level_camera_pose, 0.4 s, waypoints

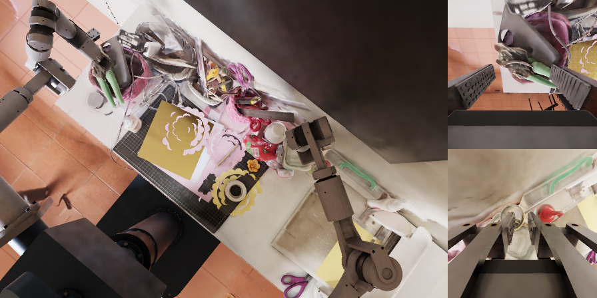R 276 1077 74, 39 92 -1, 33 -15 -93, 21. L -381 1049 349, -1 100 -1, 79 0 -62, 81. Camera 1247, 0 100 7, 100 0 0
R569769268539592499533485407021 L405762337499600499579500438081

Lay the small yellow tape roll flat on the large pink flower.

R571773268539592499533485407022
